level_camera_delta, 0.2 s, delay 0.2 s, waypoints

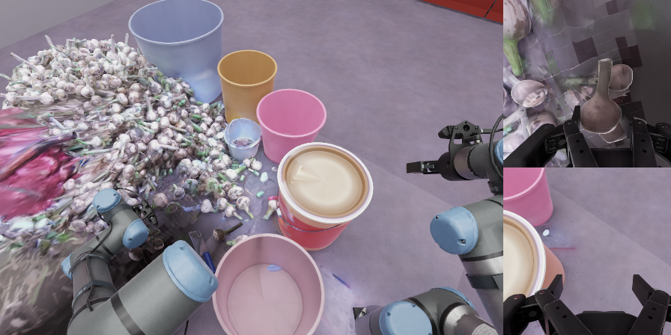R 493 647 442, 2 87 50, 100 -1 -2, 87. L -441 1014 379, 0 100 0, 56 0 -83, 52. Camera 1083, -1 82 57, 100 1 0

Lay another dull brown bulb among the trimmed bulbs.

L506473506500501500460
